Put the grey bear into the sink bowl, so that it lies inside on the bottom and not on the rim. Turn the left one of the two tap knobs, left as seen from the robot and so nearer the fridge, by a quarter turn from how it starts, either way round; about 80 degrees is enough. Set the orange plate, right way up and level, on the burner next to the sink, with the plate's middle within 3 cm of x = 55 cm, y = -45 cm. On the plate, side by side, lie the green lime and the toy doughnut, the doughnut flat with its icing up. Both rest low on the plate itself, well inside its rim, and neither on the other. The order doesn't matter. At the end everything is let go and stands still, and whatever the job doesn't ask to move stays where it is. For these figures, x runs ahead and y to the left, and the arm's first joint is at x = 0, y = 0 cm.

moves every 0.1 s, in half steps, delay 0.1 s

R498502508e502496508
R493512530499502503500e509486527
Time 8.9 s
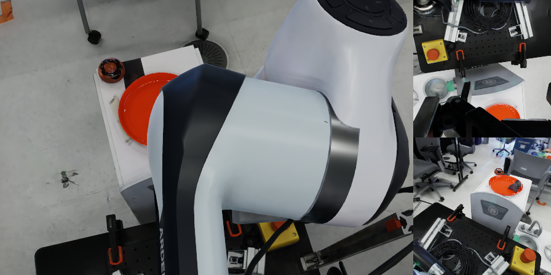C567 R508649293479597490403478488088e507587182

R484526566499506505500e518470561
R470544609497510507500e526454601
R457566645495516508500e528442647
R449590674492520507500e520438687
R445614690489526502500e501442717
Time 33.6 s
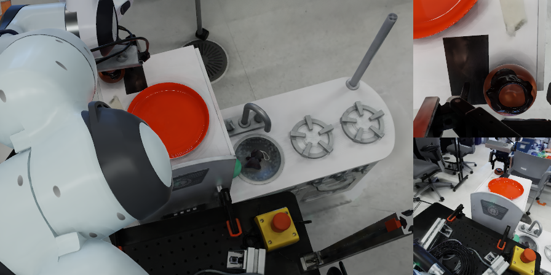C567 R447727385500600499401500483088e464608280

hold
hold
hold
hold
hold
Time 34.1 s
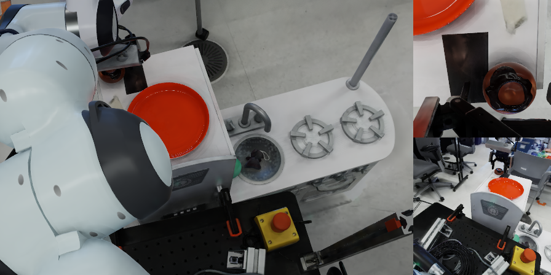C567 R446727386500600499402500482088e464608280

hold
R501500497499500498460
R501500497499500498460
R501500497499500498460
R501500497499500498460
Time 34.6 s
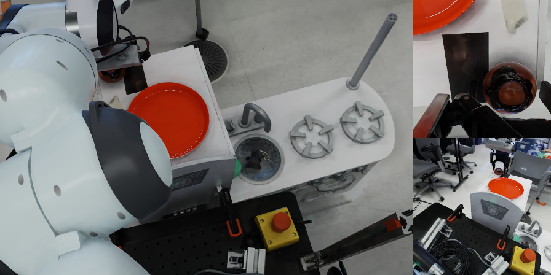C567 R446727386500600499402500482070e464608280

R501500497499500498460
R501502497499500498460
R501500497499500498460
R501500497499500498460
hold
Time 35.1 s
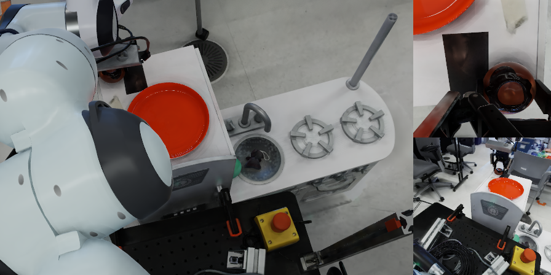C567 R446727386500600499402500482060e464608280

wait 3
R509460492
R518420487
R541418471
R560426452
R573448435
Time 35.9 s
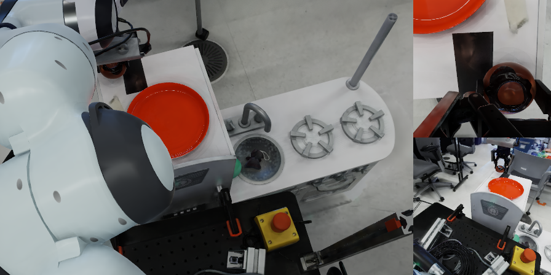C567 R450719386502600499402501481060e466605277

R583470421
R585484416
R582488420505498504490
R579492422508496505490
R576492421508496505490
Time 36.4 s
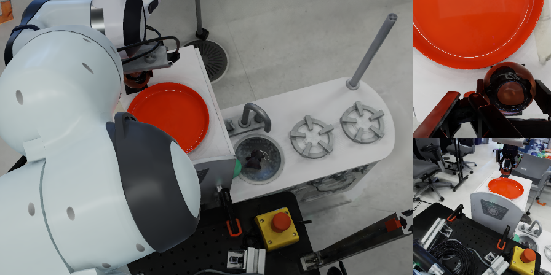C567 R465717375502600497402502483060e472596271

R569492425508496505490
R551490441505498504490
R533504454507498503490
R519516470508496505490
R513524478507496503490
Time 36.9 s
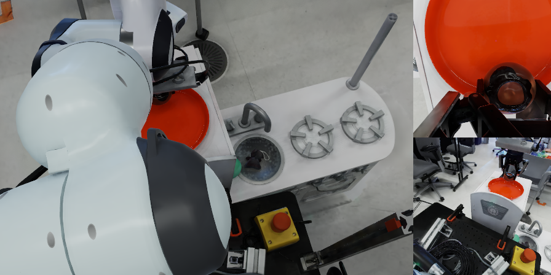C567 R475719366502600497402501482060e477591267

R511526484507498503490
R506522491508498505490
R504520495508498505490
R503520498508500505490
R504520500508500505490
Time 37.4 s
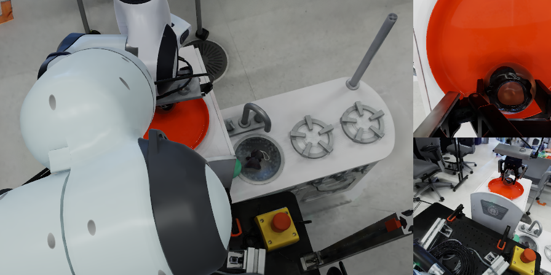C567 R477722363502600497402502481060e477591267

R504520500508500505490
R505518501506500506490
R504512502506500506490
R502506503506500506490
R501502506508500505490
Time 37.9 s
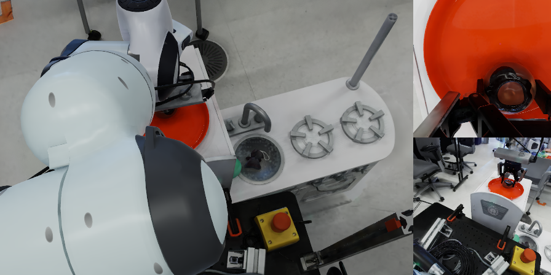C567 R477725363502600496402502481060e476592268

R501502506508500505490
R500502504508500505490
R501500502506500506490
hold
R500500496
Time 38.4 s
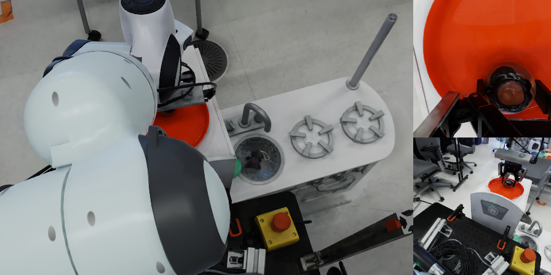C567 R477726364501600499402501481060e477592268

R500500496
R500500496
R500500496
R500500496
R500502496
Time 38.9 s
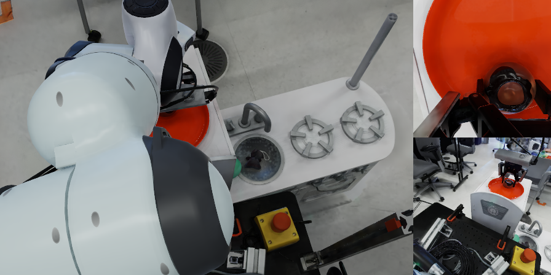C567 R477726364500600500402500481060e477591267

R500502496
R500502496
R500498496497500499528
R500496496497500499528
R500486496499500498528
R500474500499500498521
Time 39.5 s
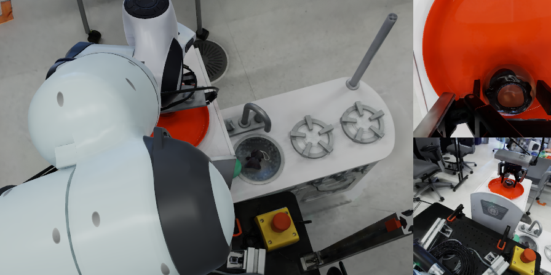C567 R478726363500600500402500481072e478591267

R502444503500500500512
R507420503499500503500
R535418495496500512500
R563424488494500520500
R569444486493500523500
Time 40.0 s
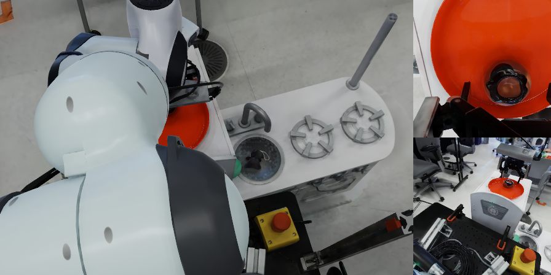C567 R479719363496600500402496481088e481588265

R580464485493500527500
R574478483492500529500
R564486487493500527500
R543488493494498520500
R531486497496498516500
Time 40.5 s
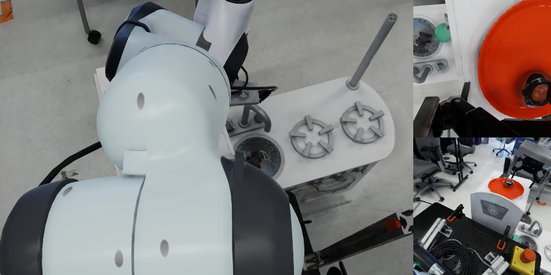C567 R495716360480598497404480482088e490586263

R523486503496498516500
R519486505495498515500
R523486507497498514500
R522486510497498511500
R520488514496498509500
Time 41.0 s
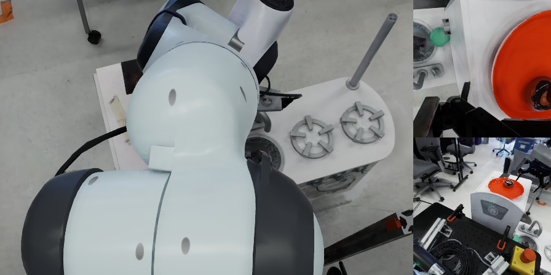C567 R500715357471596495406470482088e493586264

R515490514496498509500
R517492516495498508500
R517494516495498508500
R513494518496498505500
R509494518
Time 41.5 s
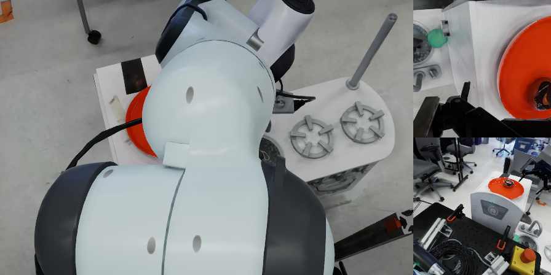C567 R503715356466594495408465482088e495586265

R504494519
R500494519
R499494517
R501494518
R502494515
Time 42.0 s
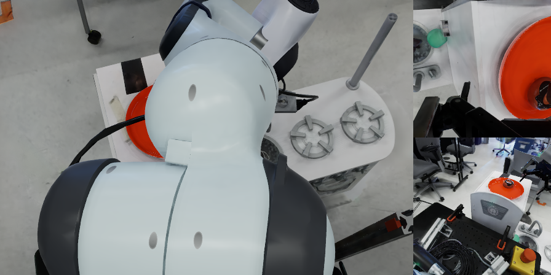C567 R504715357465593494408465482088e495587266

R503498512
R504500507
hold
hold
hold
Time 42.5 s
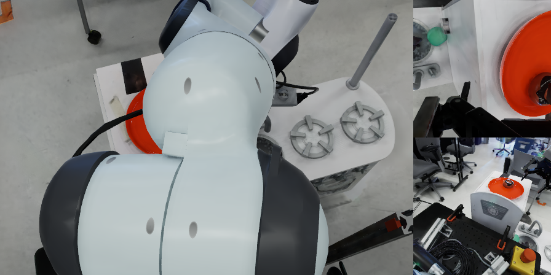C567 R504714359465593493408464482088e495588268

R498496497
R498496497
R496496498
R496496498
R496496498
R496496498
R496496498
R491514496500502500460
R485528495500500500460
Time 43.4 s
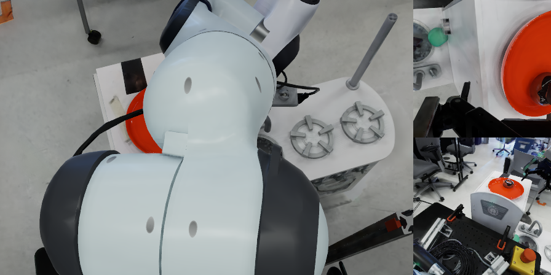C567 R504714359465593493408464482086e494588268

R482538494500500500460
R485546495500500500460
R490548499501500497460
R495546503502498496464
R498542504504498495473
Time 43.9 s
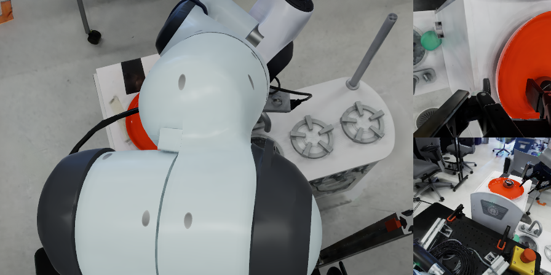C567 R501718357463592491409462484042e494589269

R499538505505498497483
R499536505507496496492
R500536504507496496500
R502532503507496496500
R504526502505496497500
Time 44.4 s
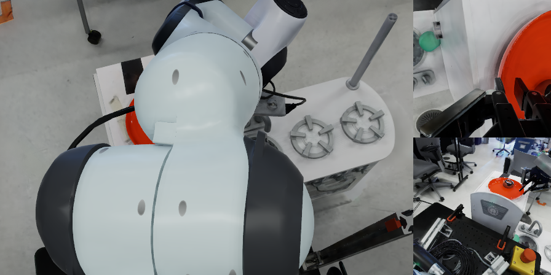C567 R500722357463593492409462485019e493590271

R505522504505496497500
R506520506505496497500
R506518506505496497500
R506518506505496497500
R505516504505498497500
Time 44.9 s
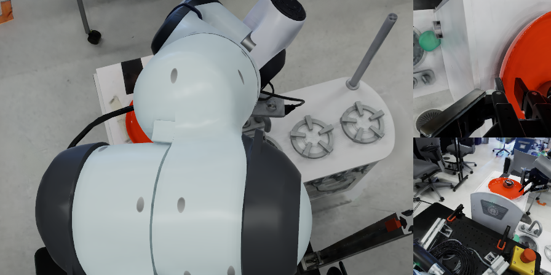C567 R500723358463593492409463484019e492591271

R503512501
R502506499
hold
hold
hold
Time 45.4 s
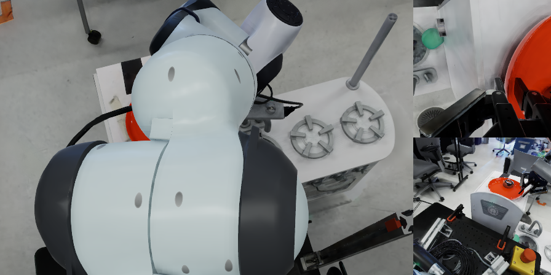C567 R500725358465593493408464483019e492591272

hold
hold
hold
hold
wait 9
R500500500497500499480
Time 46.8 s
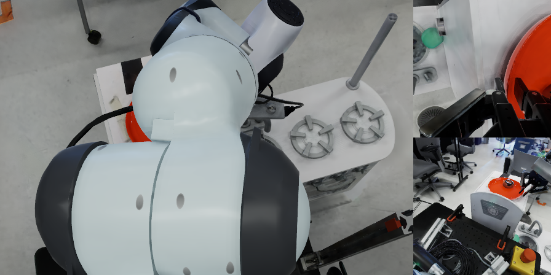C567 R500725358465593494408464483019e492591272

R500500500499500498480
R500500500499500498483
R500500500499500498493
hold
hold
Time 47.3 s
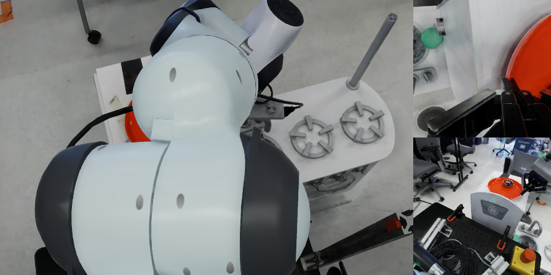C567 R500725358465593494408464483003e492591272

hold
hold
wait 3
R501452502
R501406502
R498408501
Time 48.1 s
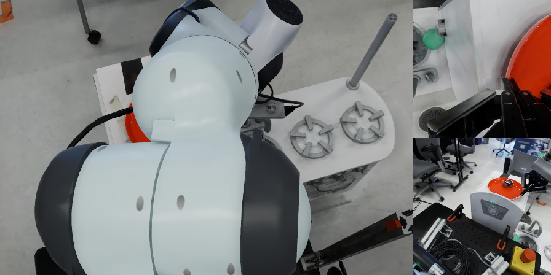C567 R501723358466594493408465483003e492591271

R495428499
R496462493
R498490489
R499504487
R499506487
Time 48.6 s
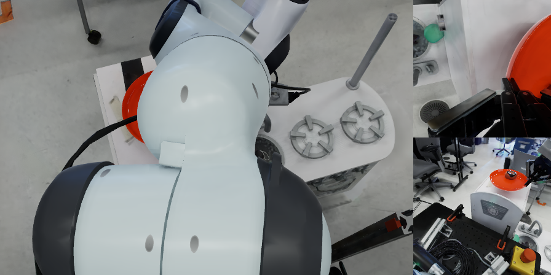C567 R500712359466594495408465483003e494587265

R500502493
R501500497
hold
hold
hold
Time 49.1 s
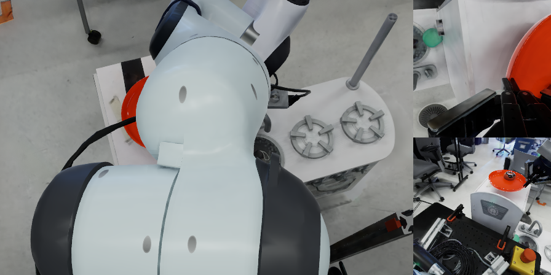C567 R500713357465593493408465483003e494587265

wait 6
R525502506500504500497
R548502510500512500497
R576504513501518502497
R591504515499524503497
R597504518500528504497
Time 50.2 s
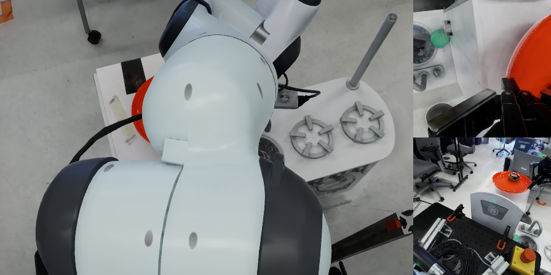C567 R507713358466594495407466487003e495587266

R574504518500524504497
R571504520500524504497
R570504523500524504497
R580506524500528504497
R566506521503524505497
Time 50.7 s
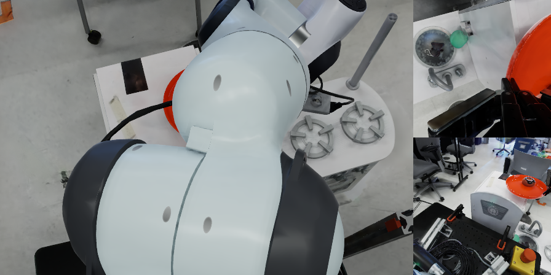C567 R524713360466594499406466500003e498589269

R572506522503524505497
R576506522503526505497
R584506524500528504497
R571504520500524504497
R573512521500526504497
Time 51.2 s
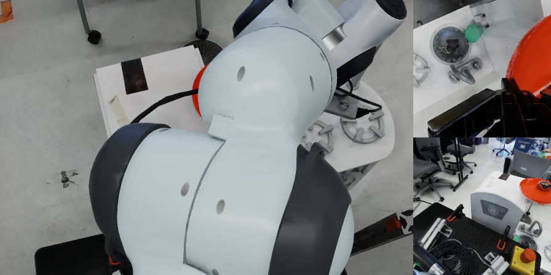C567 R539714362466594504407466513003e502592273

R575518523503530505497
R584522524503534505497
R568520520502528503497
R570530519502532503497
R570540519502538503497
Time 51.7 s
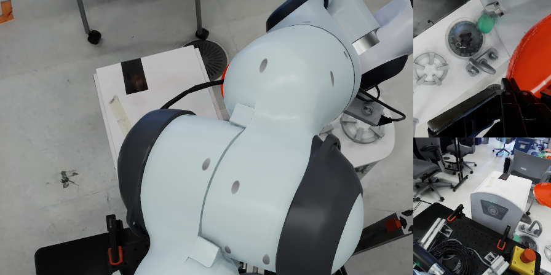C567 R553716364467594510410466528003e506596278

R570544519502538503497
R575558515504544502497
R577568514503548501497
R563564516504542500497
R557572512503544498497
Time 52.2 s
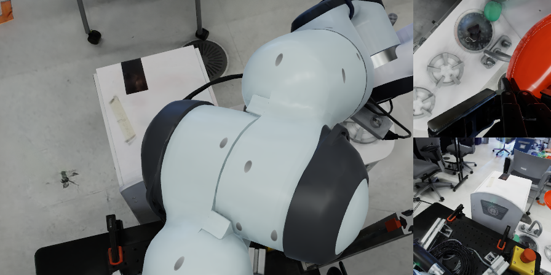C567 R565724364468593516420465548003e509602283

R552580513503546498497
R542570512504542500497
R539580507504544500497
R540586504504546500497
R535576504504542500497
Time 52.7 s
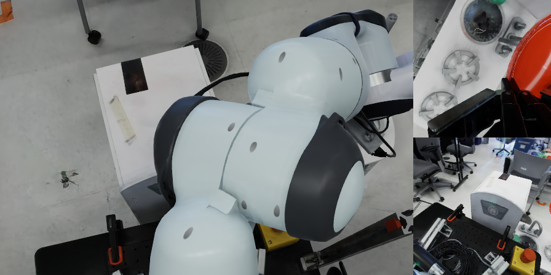C567 R572737364474594523433465565003e511609288

R534584498503544498497
R534588498503548498497
R532578499503544498497
R532586495502544499497
R535590495502544499497
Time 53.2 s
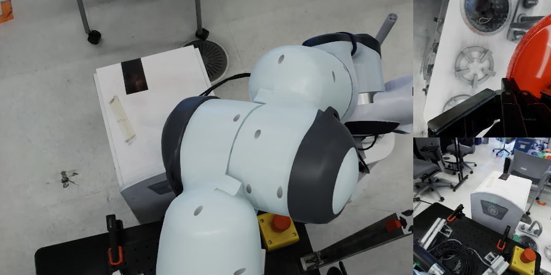C567 R576751363480594529450465579003e513616293

R537592496504544500497
R536598494503540498497
R536602494503538498497
R535606495502536499497
R530586496502530499497
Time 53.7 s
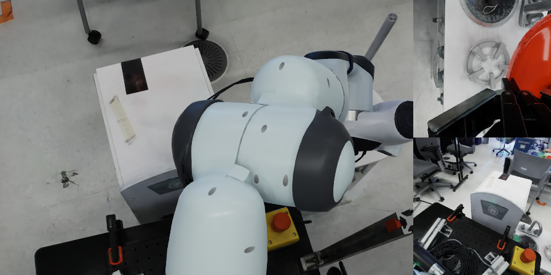C567 R580767362487594532468465588003e515626297

R528588497503526498497
R528590497503524498497
R528598497503522498497
R526584496502518496497
R525590494502514496497
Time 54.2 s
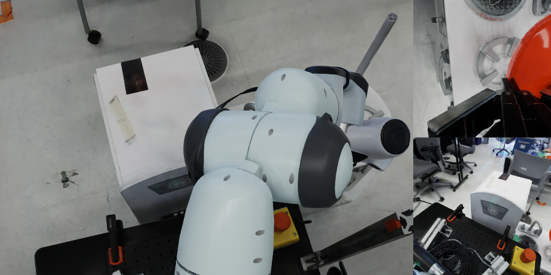C567 R582782361490594533477465591003e519638300

R523594495502512496497
R523598495503510498497
R522586494503510498497
R524580493502508496497
R523570495504508495497
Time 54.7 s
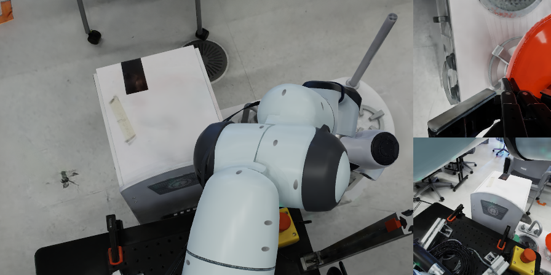C567 R583797361490594533480466592003e522651302

R521562496504508495497
R519554496505508497497
R517548494505508497497
R517540494505508497497
R517534494504506495497
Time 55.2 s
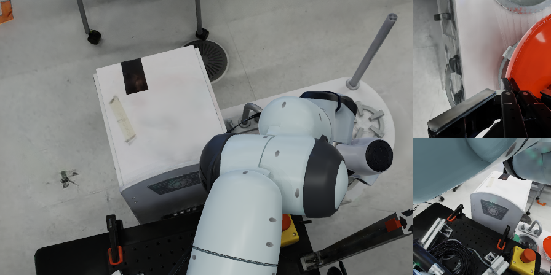C567 R584806361490594533481466592003e524659301

R517530494504506495497
R516528492502506496497
R515528491503508498497
R514524489503508498497
R514520489503508498497
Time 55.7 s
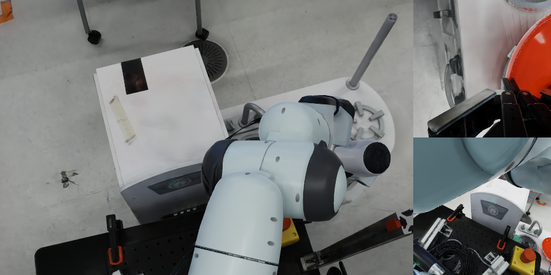C567 R585810361491594533480465592003e524664301

R513514490503508498497
R513510490503508498497
R511508491503508498497
R511508491503508498497
R510508489503506498497
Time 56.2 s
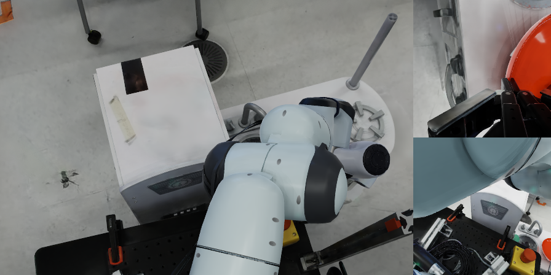C567 R585812361491594534481465592003e525665300

R506506491
R505504492
R501502495
R500502496
R497502495
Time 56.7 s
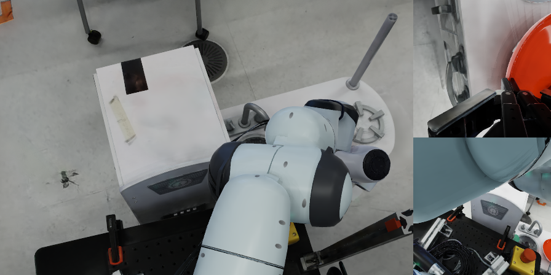C567 R587812361493593536483463591003e527665300

R497502495
R497502495
R497502495
R497502495
R497502495
R497502495
R497502495
R499498494497500499540
R499496494497500499540
R498488489498500501540
R497478488498500501540
R491452482497498502540
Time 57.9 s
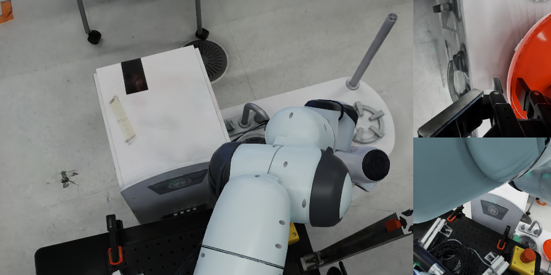C567 R587812360494593535483464592028e527664300

R487426475498496504540
R447400474487488510540
R409384473475480517538
R381390474470474523529
R371400473467478522520
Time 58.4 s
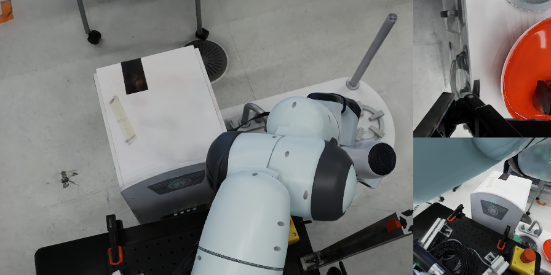C567 R584803358490595531477468592072e525656301

R375414468467480522511
R408438464473488517500
R414448463474488518500
R413454464472488519500
R403452467470486523500
